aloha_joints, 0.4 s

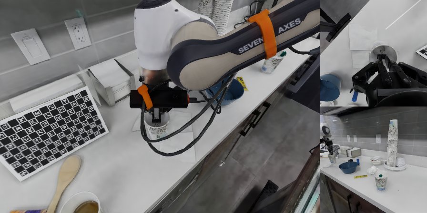R joints 17 28 21 -96 -13 122 83, 553 379 117, 1 -1 -100, 63 78 0, 17. Camera 267 607 556, 52 -44 -73, -64 -77 1
[0.296, 0.494, 0.363, -1.678, -0.233, 2.132, 1.442, 0.19]

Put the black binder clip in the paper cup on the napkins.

[0.299, 0.515, 0.356, -1.703, -0.233, 2.182, 1.445, 0.00]
